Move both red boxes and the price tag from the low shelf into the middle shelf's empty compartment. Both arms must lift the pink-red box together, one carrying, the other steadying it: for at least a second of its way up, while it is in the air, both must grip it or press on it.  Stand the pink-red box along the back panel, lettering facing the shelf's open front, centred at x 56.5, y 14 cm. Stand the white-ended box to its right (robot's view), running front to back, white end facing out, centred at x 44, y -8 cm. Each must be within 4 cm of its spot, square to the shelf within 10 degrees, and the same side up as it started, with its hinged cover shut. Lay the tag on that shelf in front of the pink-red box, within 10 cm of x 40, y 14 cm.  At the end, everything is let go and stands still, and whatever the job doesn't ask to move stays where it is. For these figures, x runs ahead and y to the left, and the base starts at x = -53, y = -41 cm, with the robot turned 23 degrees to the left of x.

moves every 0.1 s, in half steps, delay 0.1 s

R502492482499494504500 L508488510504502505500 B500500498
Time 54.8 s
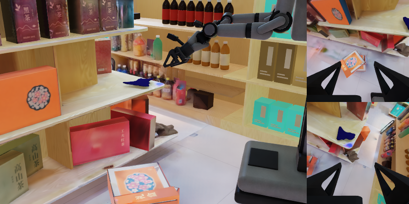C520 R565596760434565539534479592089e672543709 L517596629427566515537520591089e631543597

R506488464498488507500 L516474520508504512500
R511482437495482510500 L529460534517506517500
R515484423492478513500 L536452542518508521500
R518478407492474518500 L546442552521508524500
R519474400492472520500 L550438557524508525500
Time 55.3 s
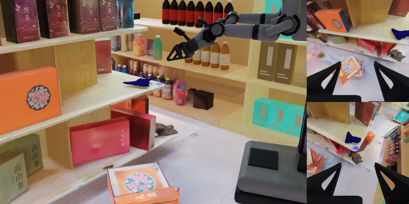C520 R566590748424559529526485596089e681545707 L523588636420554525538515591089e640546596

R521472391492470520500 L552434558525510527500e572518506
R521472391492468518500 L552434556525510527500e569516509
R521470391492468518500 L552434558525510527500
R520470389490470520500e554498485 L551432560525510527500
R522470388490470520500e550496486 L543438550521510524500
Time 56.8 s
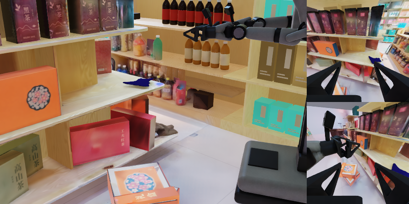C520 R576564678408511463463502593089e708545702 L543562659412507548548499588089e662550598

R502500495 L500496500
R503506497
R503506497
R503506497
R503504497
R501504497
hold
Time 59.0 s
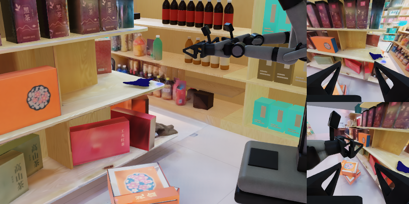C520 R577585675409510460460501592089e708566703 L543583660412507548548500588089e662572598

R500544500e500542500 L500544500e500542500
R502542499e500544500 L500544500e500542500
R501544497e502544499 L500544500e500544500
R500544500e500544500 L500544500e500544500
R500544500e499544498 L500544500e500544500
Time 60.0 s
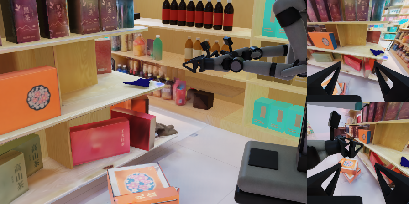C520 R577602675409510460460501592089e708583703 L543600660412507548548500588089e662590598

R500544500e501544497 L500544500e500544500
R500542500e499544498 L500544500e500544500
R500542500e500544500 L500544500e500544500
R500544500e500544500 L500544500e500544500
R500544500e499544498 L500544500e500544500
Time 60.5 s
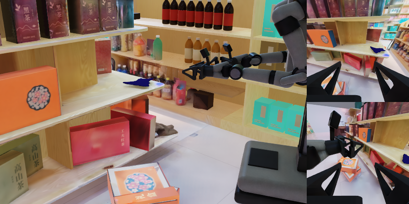C520 R577611675409510460460501592089e708592703 L543609660412507548548500588089e662598598

R500544500e499544498 L500544500e500542500
R500542500e499544498 L500544500e499542498
R500542500e500544500 L500544500e500544500
R500544500e500544500 L500546500e500544500
R500544500e499544498 L500544500e500544500
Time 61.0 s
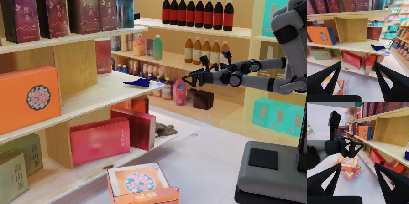C520 R577619675409510460460501592089e708600703 L543617660412507548548500588089e662606598

R500542500e499544498 L500544500e500544500
R500542500e499544498 L500544500e500544500
R500544500e499544498 L500544500e500544500
R500544500e499544498 L500544500e500544500
R500544500e500544500 L500544500e500544500
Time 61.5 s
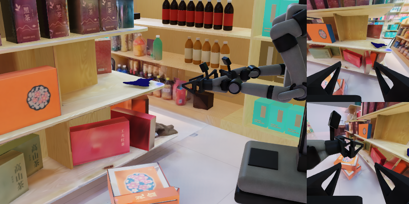C520 R577629675409510460460501592089e708609703 L543627660412507548548500588089e662616598

R500542500e500544500 L500544500e499544498
R500542500e499544498 L500544500e499544498
R500544500e499544498 L500544500e500542500
R500544500e500544500 L500544500e500542500
R500544500e500544500 L500544500e499544498
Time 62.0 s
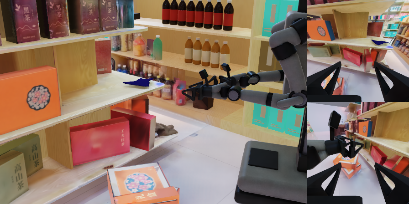C520 R577637675409510460460501592089e708618703 L543635660412507548548500588089e662625598

R500542500e499544498 L500546500e499544498
R500542500e499544498 L500544500e500544500
R500542500e500544500 L500544500e500544500
R500544500e499544498 L500544500e499544498
R500544500e499544498 L500544500e499544498
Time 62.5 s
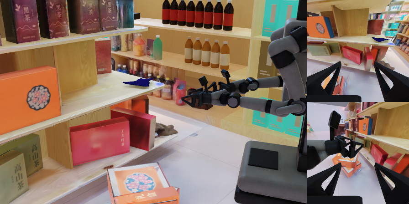C520 R577646675409510460460501592089e708627703 L543644660412507548548500588089e662633598

R500544500e499544498 L500544500e500542500
R500544500e499544498 L500544500e500542500
R500542500e500544500 L500544500e499544498
R500542500e500544500 L500546500e499544498
R500544500e499544498 L500544500e500544500
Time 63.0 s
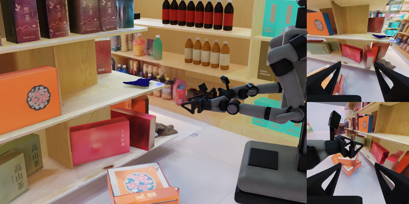C520 R577655675409510460460501592089e708635703 L543653660412507548548500588089e662642598

R500532500e499532498 L500532500e500532500
R500518500e499520498 L500520500e499520498
R500510500e500512500 L500512500e499512498
R500508500e500510500 L500512500e499510498
R500510500e500512500 L500512500e499512498
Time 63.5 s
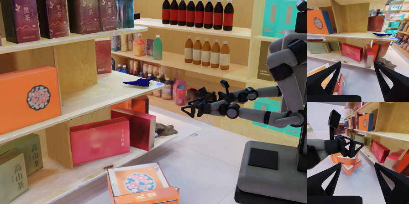C520 R577660675409510460460501592089e708640703 L543657660412506548548500588089e662646598

R500508500e500514500 L500512500e499514498
R500508500e500514500 L500516500e499512498
R500506500e499510498 L500512500e499510498
R500506500e499510498 L500512500e499510498
R500506500e500512500 L500512500e499512498
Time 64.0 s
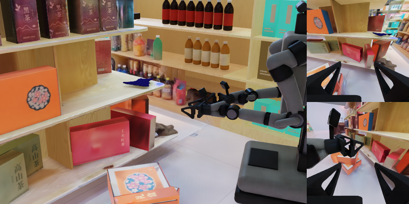C520 R577661675409510460460501592089e708641703 L543658660412506548548500588089e662648598

R500508500e500512500 L500514500e500512500
R500506500e499510498 L500510500e499508498
R500506500e499510498 L500512500e499510498
R500506500e500512500 L500514500e499512498
R500510500e500512500 L500514500e499512498
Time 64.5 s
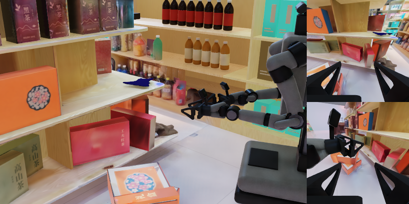C520 R577663675409510460460501592089e708643703 L543660660412507548548500588089e662649598

R500506500e500508500 L500510500e499506498
Re500506500 L500508500e499506498
Re500506500 L500506500e499506498
Re499506498 L500506500e499506498
Re500506500 L500506500e499506498
L500504500
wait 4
R500516500e499516498 L500516500e500516500
R500530500e499530498 L500530500e500530500
R500540500e500540500 L500542500e500540500
R500544500e500544500 L500544500e500542500
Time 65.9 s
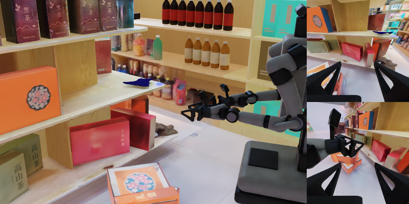C520 R577666675409510460459501591089e708646703 L543663660412507548548500588089e662652598

R501544502e500544500 L500544500e500544500
R501544502e500544500 L500546500e500544500
R498544501e500544500 L500546500e500544500
R498544501e499544498 L500546500e500544500
R499544503e500544500 L500544500e500544500
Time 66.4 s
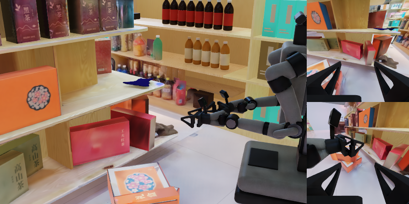C520 R577675674409510460459501591089e708655703 L543672660412507548548500588089e662661598

R499544503e500544500 L500544500e500544500
R499544503e500544500 L500546500e500542500
R498542501e500544500 L500544500e500542500
R498542501e500544500 L500544500e500544500
R499542503e500544500 L500546500e500544500
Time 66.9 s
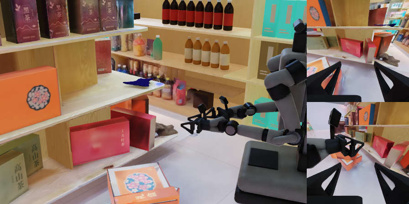C520 R578684674409510459459501591089e708663703 L543680660412507548548500588089e662670598

R499544503e500544500 L500546500e500544500
R499544503e500544500 L500546500e500544500
R499544503e500544500 L500546500e499544498
R498544501e500544500 L500546500e499542498
R498544501e500544500 L500544500e500542500
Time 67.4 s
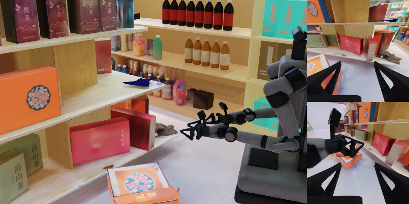C520 R578692674409510459459501591089e708672703 L543689660412507548548500588089e662679598

R499542503e500544500 L500544500e500544500
R499542503e500544500 L500544500e500544500
R499544503e500544500 L500544500e500544500
R499544503e500544500 L500544500e500542500
R498544501e500544500 L500544500e500544500
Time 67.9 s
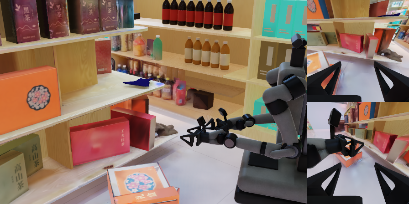C520 R578701674409510459459501591089e708681703 L543698660412507548548500588089e662687598

R498544501e500544500 L500544500e500544500
R499544503e500544500 L500544500e500544500
R499532503e500532500 L500532500e500532500
R498518501e500520500 L500520500e500518500
R498508501e500512500 L500512500e500510500
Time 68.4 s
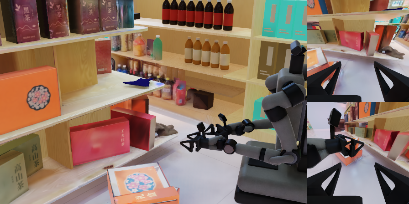C520 R578709674409510459459501591089e708689703 L543706660412506548548500588089e662695598

R499506503e500510500 L500512500e500510500
R499508503e500512500 L500514500e499512498
R499506503e500512500 L499512498e499512498
R498510501e500512500 L500510500e500512500
R498508501e500508500 L500506500e500508500
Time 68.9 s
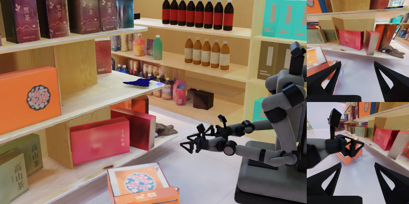C520 R578711674409511459459501591089e708690703 L543708660412507548548500588089e662696598

R499506503e498508501 L500506500e500508500
R499504503e501510502 L500508500e500510500
R498506501e499512503 L500510500e499512498
R498508501e498512501 L500510500e499512498
R497506503e498510501 L500506500e500510500
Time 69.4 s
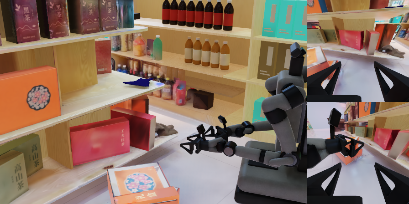C520 R578712674409510459459501591089e708691703 L543709660412506548548500588089e662698598

R499504503e501510502 L500506500e500510500
R499504503e501512502 L500510500e500512500
R499504503e501512502 L499510498e499512498
R499506503e498508501 L499506498e499508498
Re498504501 Le500504500
Re498502501 Le500502500
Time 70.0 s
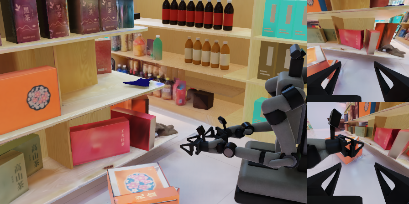C520 R578713674409510459459501591089e708693703 L543710660412507548548500588089e662699599

Re498502501 Le500502500
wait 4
B504497499
B508494498
B512491498
B515489498
B515488498
B516488498
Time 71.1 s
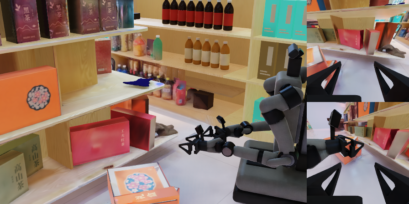C520 R576713677409510460460501592089e706693706 L541711662413507548548500588089e660699601

B516488498
B516488498
B516488499
B516488499
B515488498
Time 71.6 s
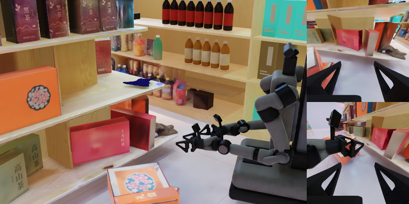C520 R572713683409510460460501592089e703693711 L537711668413507548548500588089e656699607

B515488498
B515488498
B516489498
B516489498
B516489498
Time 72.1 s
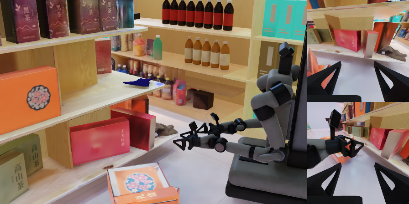C520 R569713688409510461460501592089e700693715 L534710674413507549549500587089e653699611

B516488498
B516488499
B516488499
B516488498
B516488498
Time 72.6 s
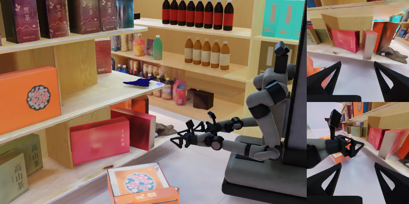C520 R566713694409510461461501592089e696693721 L531710680413507549549500587089e649699617

B516488498
B516488498
B516488498
B515488498
B515488498
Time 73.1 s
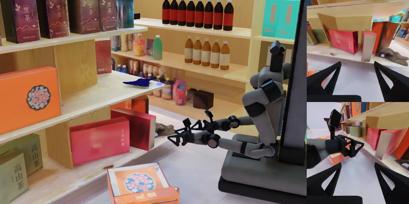C520 R563713700408510461461501592089e693693726 L527710685413507549549500587089e646699622

B515488498
B516488498
B516489499
B516489499
B516488498
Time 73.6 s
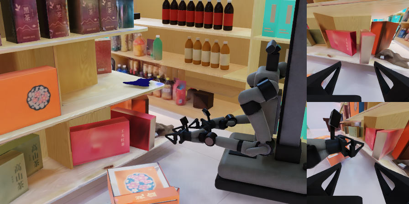C520 R559713706408510462462501592089e690693731 L524710692414507550550500587089e642699628

B516488498
B516488498
B516488498
B516488498
B516488498
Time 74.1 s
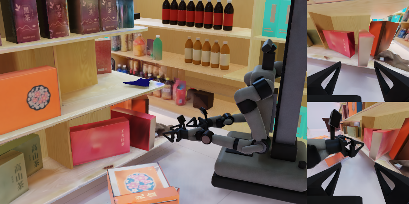C520 R556713712408510462462501593089e687693737 L520710698414507550550500586089e638699633

B516488498
B516488499
B515488499
B515488498
B515489498
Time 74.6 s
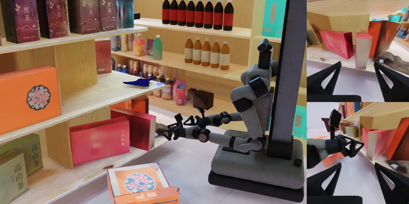C520 R552713717408510462462501593089e684693742 L517710704414507550551500586089e635699639

B516489498
B516489498
B516488498
B516488498
B512491499
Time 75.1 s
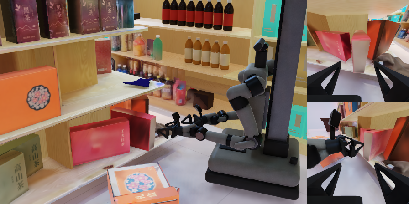C520 R549713723408510463463501593089e681693747 L514710710414507551551500586089e631699644

B508494499
B504497500
hold
hold
hold
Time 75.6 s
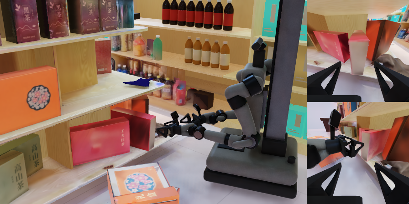C520 R548713726408510463463501593089e679693749 L512710712414507551551500586089e629699647

L492504507503500507500
L484508513503500514500
L477520518503498514500
L476526520503498512500
L461516531501500508500
L444510538
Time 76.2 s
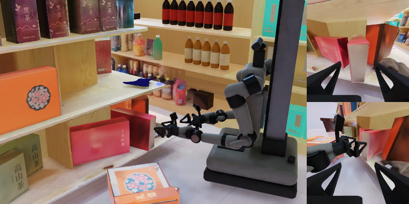C520 R548713726408510463463501593089e679693749 L508711715414496551551502586089e624699651

L435502541
L439502537
L453508528
L463510521
L471512520
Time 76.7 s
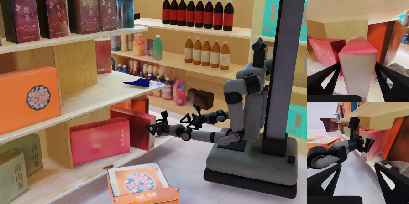C520 R548713726408510463463501593089e679693749 L495710723414494550550502586089e611697659

L475512519
L480510515
L488510509
L490512508
L490516508
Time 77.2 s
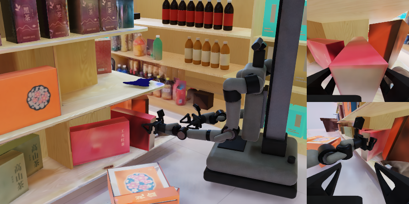C520 R548713726408510463463501593089e679693749 L490710726414494550550502587089e606695663

L489514511
L487512512
L487512512
L492512507
L498512505
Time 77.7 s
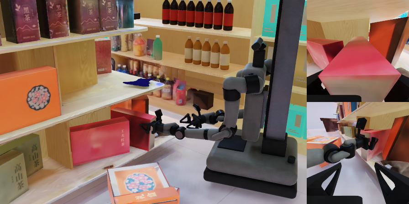C520 R548713726408510463463501593089e679693749 L487710728414494550550503587089e603694665

L501514504
L501516504
L501516504
L501516502
L503510501
L501506502
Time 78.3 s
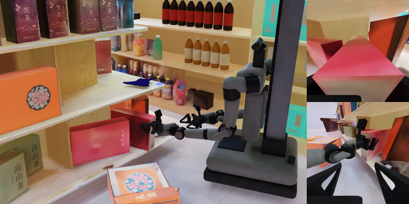C520 R548713726408510463463501593089e679693749 L486711728414495550550503586089e602694666

L501506502
L500504500
hold
hold
L500500500500500500460
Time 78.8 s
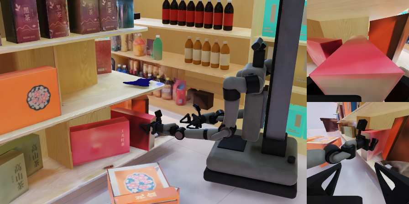C520 R548713726408510463463501593089e679693749 L487711728414495551551503586089e602693666

L500500500500500500460
L500500500500500500460
L500500500500500500460
L500500500500500500460
L500502500500500500460
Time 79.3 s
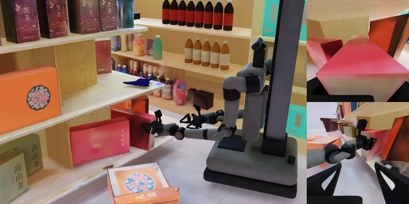C520 R548713726408510463463501593089e679693749 L486711728414495551551503586067e602694666

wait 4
L504480499501500502490
L507458497504500505490
L523440487505500507490
L538426476506500509490
L548426470506498509490
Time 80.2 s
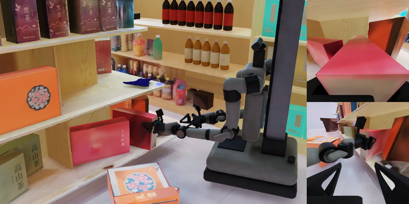C520 R548713726408510463463501593089e679693749 L490709726414497551551503586068e607695663

L556440467506498509490
L563456464507498506490
L543468474506500504490
L539462469506500504490
L543450463507502506490
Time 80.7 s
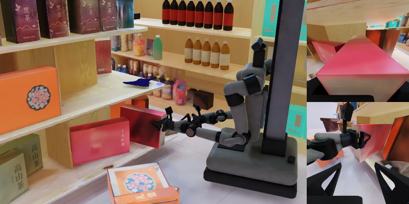C520 R548713726408510463463501593089e679693749 L503703719414497551551504586068e620699653

L552442458506504509490
L539456446505512507490
L529460437504522505490e535494443
L515458447503518507490
L511454452505522507490
